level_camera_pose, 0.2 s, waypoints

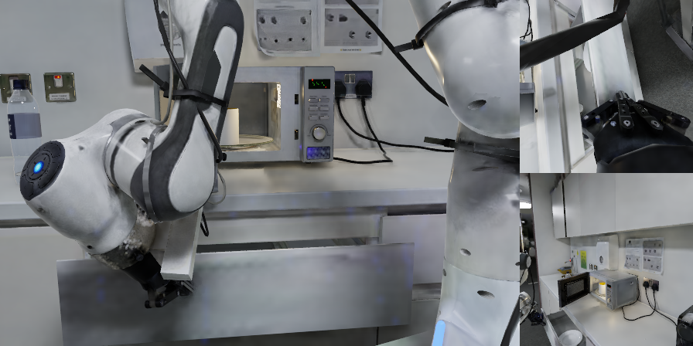R -124 327 740, 35 70 63, -7 69 -72, 0. Camera 214, 0 18 98, 100 1 0
R469582435535570563493569428000

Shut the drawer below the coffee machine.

R465584446534566567499571430000
